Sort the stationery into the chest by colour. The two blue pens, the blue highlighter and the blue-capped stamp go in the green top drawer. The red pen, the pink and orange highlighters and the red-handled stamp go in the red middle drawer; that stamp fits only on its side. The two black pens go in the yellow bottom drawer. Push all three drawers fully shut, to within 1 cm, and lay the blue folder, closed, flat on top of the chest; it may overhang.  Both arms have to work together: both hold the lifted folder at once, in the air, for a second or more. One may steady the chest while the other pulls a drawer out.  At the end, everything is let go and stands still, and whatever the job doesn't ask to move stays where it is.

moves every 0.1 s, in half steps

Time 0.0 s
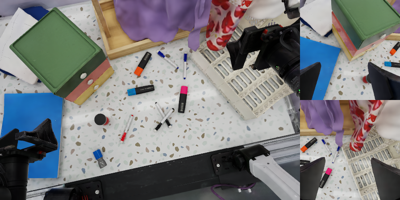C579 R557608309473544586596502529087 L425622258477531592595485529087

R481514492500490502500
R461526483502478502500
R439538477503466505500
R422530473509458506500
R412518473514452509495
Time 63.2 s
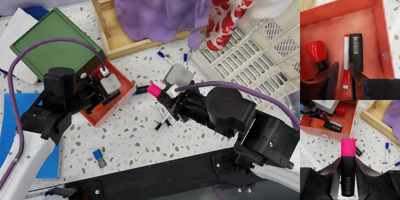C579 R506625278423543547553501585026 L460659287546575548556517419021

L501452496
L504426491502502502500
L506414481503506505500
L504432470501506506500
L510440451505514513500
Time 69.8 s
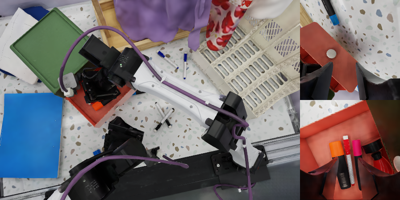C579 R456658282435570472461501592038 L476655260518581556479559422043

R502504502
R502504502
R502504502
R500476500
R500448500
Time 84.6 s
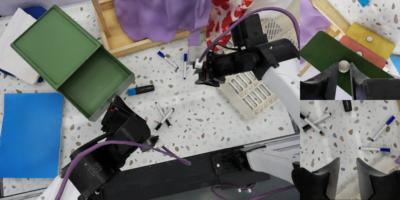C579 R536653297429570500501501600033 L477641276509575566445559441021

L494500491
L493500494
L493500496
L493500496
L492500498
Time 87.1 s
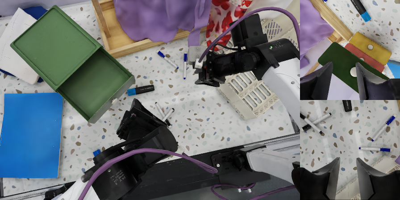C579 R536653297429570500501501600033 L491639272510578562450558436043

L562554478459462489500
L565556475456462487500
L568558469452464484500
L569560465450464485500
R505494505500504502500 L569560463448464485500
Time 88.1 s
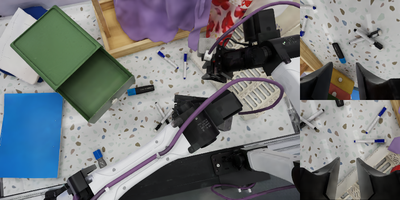C579 R541651300429570505508501600033 L522653274511594531492532406043

R541424558507524514500 L523568480445462490500
R540428553505524515500 L500568492446462493500
R527442538503518515500 L468562506452466496500
R517454528501514513500 L456554515458470495500
R505466515502508511500 L435548517465478499500
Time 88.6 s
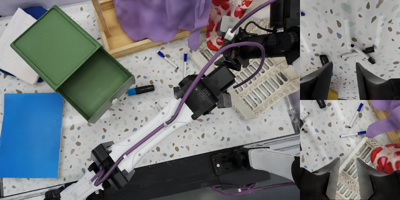C579 R550642309428567519523498597033 L524664281514598513515511402043

R498472512502504509500 L430542520474484499500
R498474512502502509500 L426542521479490502500
R498474512505502507500 L429518526488494498500
R498474512505502507500 L435488535498498491500
R498474512505502507500 L437478536502500490500
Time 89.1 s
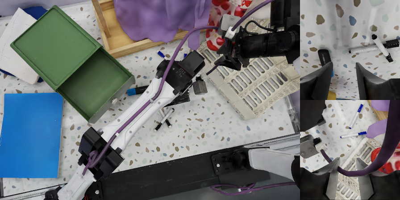C579 R549641310427566518524499597033 L509675288507600505523504403043

R498476510505502507500 L456476523500502490500
R499484506 L461484518500502492500
R500494502 L465492511497504493500
L462494506497504495500
L464488507497502495500
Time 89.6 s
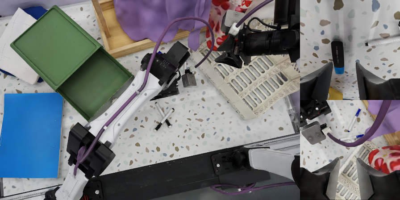C579 R549639311426564520524499597033 L501676294508599507524505403043

L468482506497502493500
L475480503497502493500
L476482497497502495500
L478484495495502495500
L479484493495500495500
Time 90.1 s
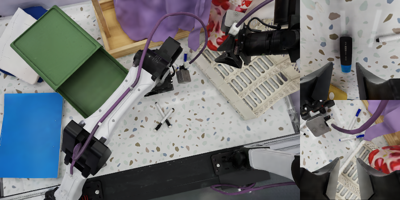C579 R549639311426564520524499597033 L497676298509599509523507403043

L477484493495500495500
L479486492495500495500
L484484488495500495500
L491480486495500495500
L493480484495502495500
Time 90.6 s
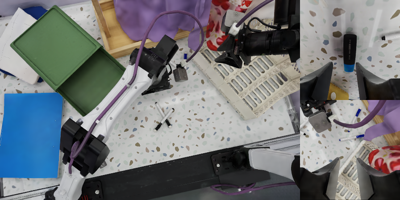C579 R549639311426564520524499597033 L495677299509599509524507403043

L494480482495502495500
L494480482495500495500
L495480485495500495500
L496486489495500497500
L496498489494500499500
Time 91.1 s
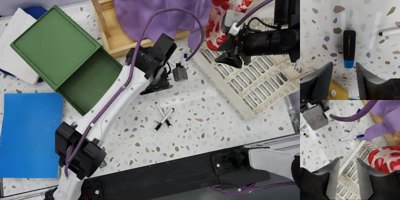C579 R549639311426564520524499597033 L495673298512599509524507403043

L498506489
L499506494
L499506496
L498506498
L498506498
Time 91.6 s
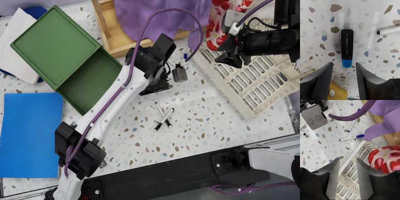C579 R549639311426564520524499597033 L495673297512599508524505403043

L500506500
L500506500
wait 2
L502522500498502502500
L504536501495502503500
L502540498495502505500
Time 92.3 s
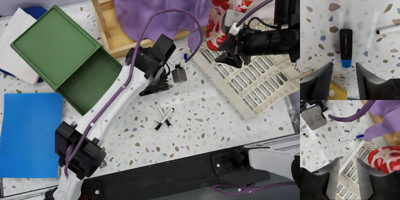C579 R549639311426564520524498597033 L494674297511599507523504403043

L506548499493502505500
L508556500492502507500
L508560500492502507500
L510548502495502505500
L511538506
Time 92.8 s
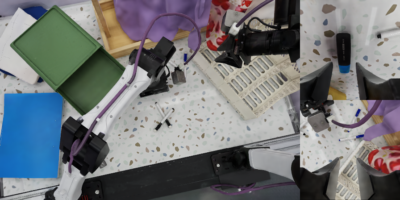C579 R549639311426564520524498597033 L494679296509600503523501403043

L513534507498502502500
L512532509
L510530508
L512522509
L514520509
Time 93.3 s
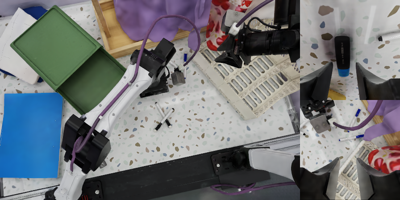C579 R549639311426564520524498597033 L494682296507600501523500403043

L514522509
L514526509500502500500
L512530509
L510530508
L512526509
L512520509
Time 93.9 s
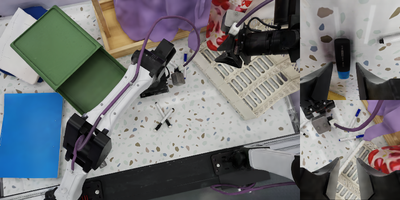C579 R549639311426564520524498597033 L494683296507600501523499403043

L514518509
L512518509500502500460
L512518509500502500460
L511516506500502500471
L505516503500502500476
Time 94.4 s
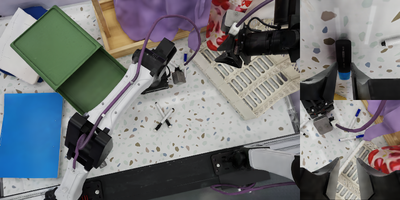C579 R549639311426564520524498597033 L495684297507600501523500403025

L503516503500502502476
L504516501500502502476
L504516501
L504516501
L504516501
L504516501
L504514501
L504516501
L504516501
L504516501
L504514501
L504514501
L504516501500500500514
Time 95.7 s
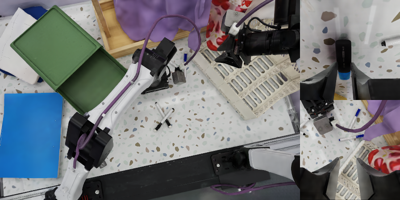C579 R549639311426564520525498597033 L495684297507600501523499403025

L504514501500500500513
L504516501500500500512
L500508498
L499494496
L499492496
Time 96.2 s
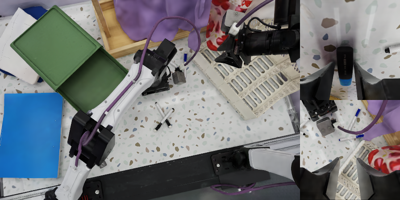C579 R549639311426564520525498597033 L495687298507600501523499403037

L499492496
L499492496
L499492496
L499492496
L499494496
L499494496
L499494496
L499494496
L499494496
L499494496500500500463
L499494496500500500463
L498494500502500500475
L498494502502500500475
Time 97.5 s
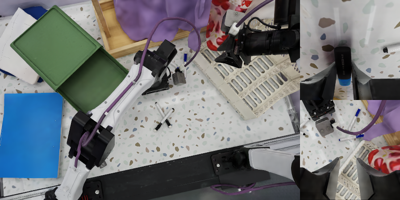C579 R549639311426564520525498597033 L495687297507600501523499403026

L498494502500500500475
L498494502
L500494502
L501494504
L501494504
L501494504
L501494504
L501494504
L501496504
hold
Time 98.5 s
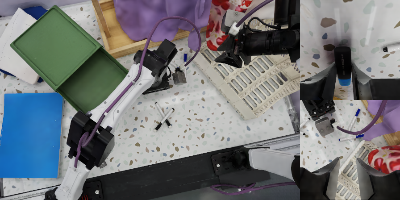C579 R549639311426564520525498597033 L495686298508600501523500403026

hold
hold
hold
L500478498
L501452496
L509428486504498499490
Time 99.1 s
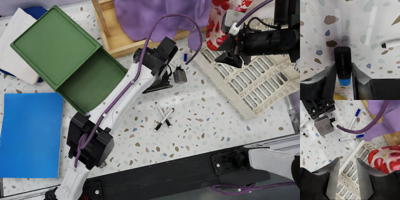C579 R549639311426564520525498597033 L496682298508600503522501403026

L514418472506496499490
L512434464
L519422457508494500490
L526416456513492497490
L526410454515488497490
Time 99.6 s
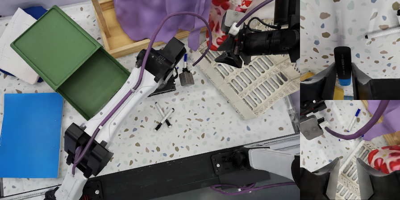C579 R549639311426564520525498597033 L500671293510599506522503403026

L527410449515488497490
L524418444515486499490
L522424443513486499490
L521424447515484499490
L521424447515484499490
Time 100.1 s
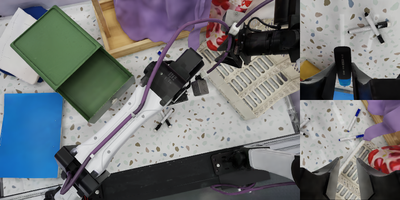C579 R549639311426564520525498597033 L506657283512599512525509404027

L521418451517484497490
L522412456517484495490
L515404456520482494490
L509400457520480494490
L498424469515482497490
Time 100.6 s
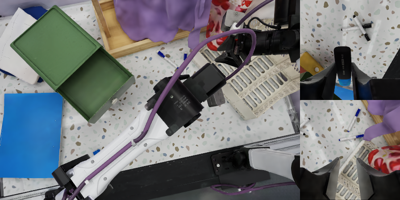C579 R549639311426564520525498597033 L512644274514597521530516406027

L487424473515482497490
L474426476515482499490
L458422485516480499490
L449418489519480498490
L429430499516480501490
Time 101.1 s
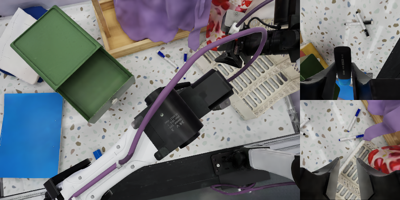C579 R549639311426564520525498597033 L510629271516594530538523410027

L412438510514480503490
L402456520509480504490
L393474533505480507490
L395488541504482509490
L403492545505486507490
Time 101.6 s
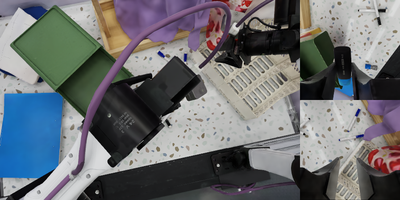C579 R549639311426564520525498597033 L493621274512593535547526415027

R495508497500504498500 L411492545507490506490
R489514496500510498500 L414490547507492504490
R471536492502522498500 L420488551510492500490
R453552492504532499500 L423488553511494498490
R442562504508536502500 L424490551509494498490
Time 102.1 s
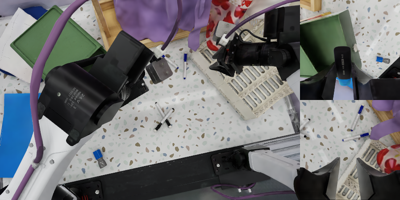C579 R546644307428565524530498595033 L477620280506593536551528419027

R441558528511542504500 L426490552509494498490
R445552558512540509500 L428496552509496498490
R444552570514538513500 L430502551509496498490
R445550576513534515500 L452526541509498498490
R443558578511530517500 L474548535509500496490
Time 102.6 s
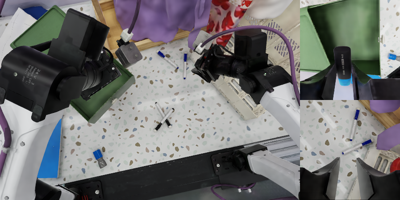C579 R535657310433562540548496588033 L461622287503593536556529422027

R441562575509528516495 L498566528509502496490
R442558572511524517495 L511566533512502492490
R455536558512520513500 L513542537514500493490
R458526552512518513500 L511534537516498491490
R463522547512516513500 L509528535516498493490
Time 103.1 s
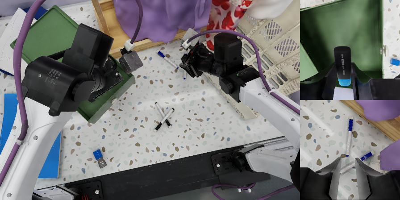C579 R527667318434556549558497582028 L461633288503594535554528421027

R462528543508514512500 L505534526511498494490
R469536532504512509500 L505528524511498494490
R471530529505510507500 L503520523511498494490
R477524524505510507500 L502512519511498494490
R477520522505508505500 L502508519511498494490
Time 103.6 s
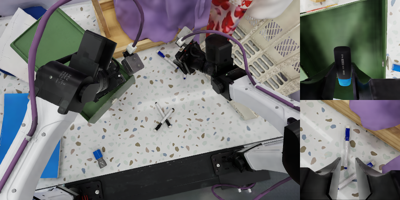C579 R523671323434553554562497578028 L462639290504593536554529421027

R480524518503508505500 L501508516509498494490
R480526516503506505500 L499510514509498496490
R481526514501506504500 L499512512507498495490
R483526513501506504500 L498510512507498495490
R486520509 L499506512507498495490
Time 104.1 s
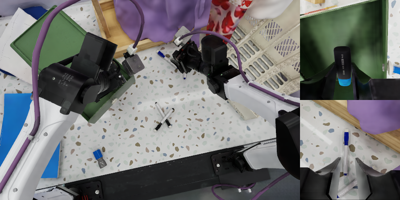C579 R521673325435551556564498577028 L462641290504593537554529421027

R488516508 L498502512509498496490
R491514504 L498500512509496496490
R491516502 L498500510507496497490
R492518500 L498500512507496497490
R492518500 L498500510507498497490
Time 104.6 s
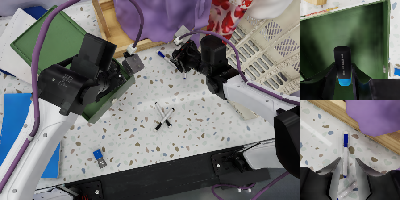C579 R520674325435550557565498576028 L462641291505592538554530422027

R494516501 L496502507
R498510502 L499500504
L501498504
hold
hold
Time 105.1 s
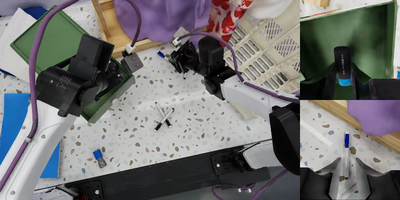C579 R519675326435550557565498576028 L462641292506591541555531423027

hold
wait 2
R494518501497502497500 L500502498498500502514
R487534505493504496500 L500502498498500502513
R484544507491504494500 L500476498498500502513
R483542511491502496500 L498450498
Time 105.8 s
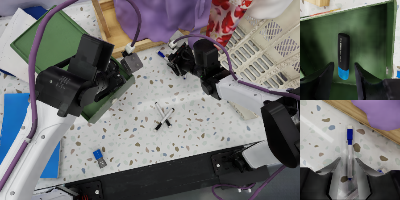C579 R518683324437555555566500576028 L462639292506591541555531423039

R486516519 L499422496498498500500
R486496526502502500500 L500416492496496499500
R486488526 L497436483489494502500
R487486522 L496466462486480497500
R490486518 L497486446487468493500
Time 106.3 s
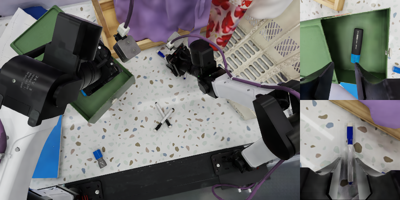C579 R518686325438556554566501575028 L462622292508588546560533427039

R490490516 L498502432488456489500
R491494514500500502500 L498496430495448485500
R491498514 L499490426502446482500
R491500514 L498486430506444481500
R493502513 L499488436506442481500
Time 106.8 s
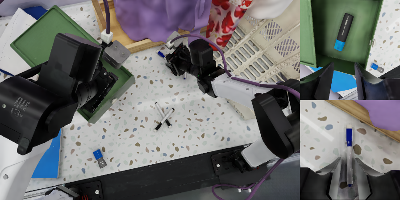C579 R517686326437555555566501575028 L461621280504589546581524446039

R496504511498500498500 L502492443508442481500
R496504509 L503496446506440481500
R496504507 L501498445506440483500
R497504505 L499494445508440481500
R497504505 L496496442506440483500
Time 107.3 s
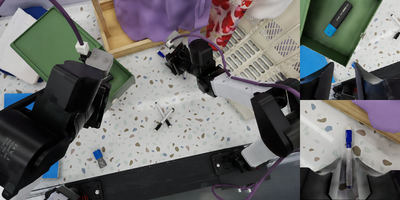C579 R517686326437555555566501575028 L463619269500586551596515476039

R497504505 L493502437506440483500
R497504503 L490506439505438485500
R500504500 L489518436505438487500
R501504496 L487524436507438487500
R503504497 L483538435509438488500
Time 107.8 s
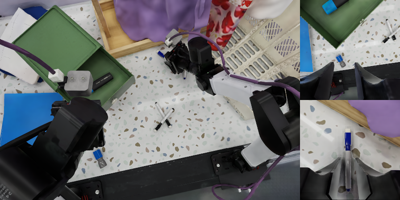C579 R516686327437556555566501575028 L463619258494585553600504505039

R503504497 L479548434510438490500
R503504497498500500472 L476558442510442492500
R503504497498500500472 L474566448511446494500
R501504496498500500483 L472574459511454498500
R501504496498500500493 L474578466512462501500
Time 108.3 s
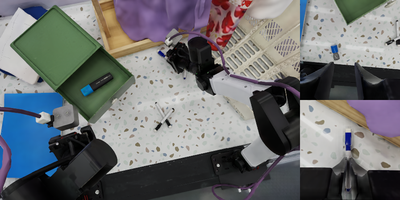C579 R516686328438556555567500574008 L460633243483584552594497535039

R501504496498500500493 L476578477514470503500
R501504496498500500493 L481578484515476505500
R501504496 L482578490515482507500
R501504496 L481578494515486507500
R501504496 L480580496514490509505
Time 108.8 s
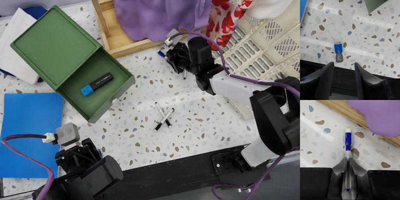C579 R516686328438556555567500574008 L456649237477582552590498544040

R501504496 L480576496514492509505
R501504496 L487552501512494509500
R501504496 L489544504512494509500
R501504496 L489538506512496509500
R501504496 L484544501510496510500
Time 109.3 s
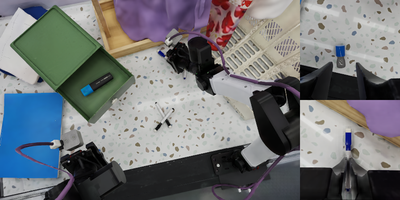C579 R516686328438556555567500574008 L455660235474580554589497546043

R501504496 L482538500508498510500
R501504496 L485530503510498510500
R501504496 L487524503510498510500
R501504496 L487520503508498510500
R501504496 L485518503508498510500
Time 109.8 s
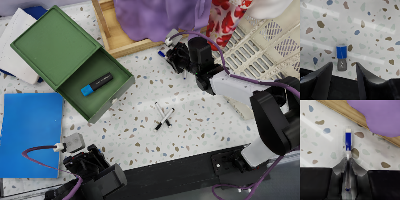C579 R516686328438556555567500574008 L454666234474579555588497547043

R501504496 L483518503508498512500
R501504496 L482520500508500512500
R501504496 L481516502506500511500
R501504496 L483510503506500511500
R501504496 L485504505506500511500
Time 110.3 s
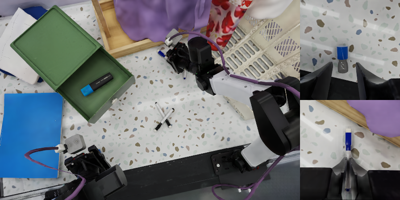C579 R516686328438556555567500574008 L454669233473579555588497547043

R501504496 L485502505506500511500
R503504497 L483502505505500513500
R503504497 L483502505505500513500
R501504496 L483502503504500511500
R501504496 L487504501502500509500
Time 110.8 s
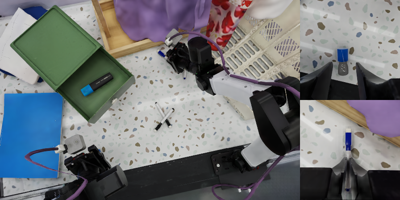C579 R516686328438556555567500574008 L453669234472577557588497547043

R501504496 L492502500501500506500
R501504496 L496502499
R503504497
R503502497
R501502496
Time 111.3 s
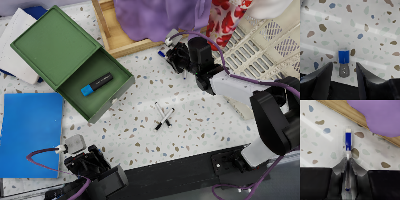C579 R516686328438556555567500574008 L452669234470576558588499547043

R501504496
R501478496 L496510501491500512500
R501452494498498500493 L493520505485502523500
R497426485500492498493 L492528507484502525500
R492398482505486497493 L496526509488502518500
R484378488510482500493 L503520515495500505500
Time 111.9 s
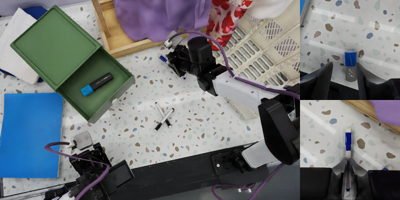C579 R518684321440564549565503576008 L450674234460575552588516546043

R472354496520474504493 L505520515504498491500
R465340501525470507493 L503524513510498482500
R464340495527466508493 L504526511516498473500
R469370500525474507493 L509512514516498475500
R470372496525474507493 L515510517516498473500
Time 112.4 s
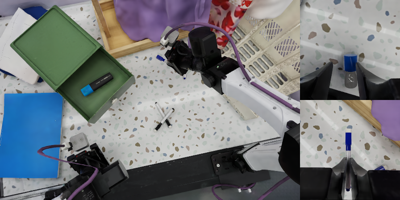C579 R515669317435564541554501584008 L449678234465576555588507547043

R471370494525472507493 L515514517516498473500
R467352491527468508493 L509522514519498469500
R471360502528474512493 L512512513516498475500
R478384510526482514493 L516502514510500482500
R479388502524480511493 L517498516507500487500
